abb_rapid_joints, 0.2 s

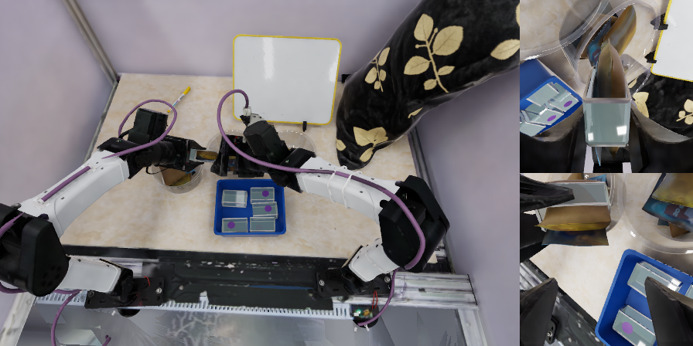R joints 44 86 59 -7 -4 41, 284 22 170, 52 63 -57, 28 -76 -59, 84. L joints -22 83 60 -29 8 -96, 334 105 159, 50 -36 -79, 78 -20 59, 34. Camera -123 -47 864, 49 -2 -87, -5 -100 0
T_ROB_R: MoveAbsJ [44.3,86.2,58.7,-7.2,-4.5,41.3], vmax, fine, tool0;
T_ROB_R: g_MoveTo 84.0;
T_ROB_L: MoveAbsJ [-22.2,82.9,59.6,-29.3,7.9,-96.3], vmax, fine, tool0;
T_ROB_L: g_MoveTo 33.6;

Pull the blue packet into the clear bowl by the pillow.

T_ROB_R: MoveAbsJ [44.6,86.8,60.7,-4.7,-3.9,41.6], vmax, fine, tool0;
T_ROB_R: g_MoveTo 84.4;
T_ROB_L: MoveAbsJ [-22.6,83.0,59.8,-28.6,8.1,-96.7], vmax, fine, tool0;
T_ROB_L: g_MoveTo 23.3;
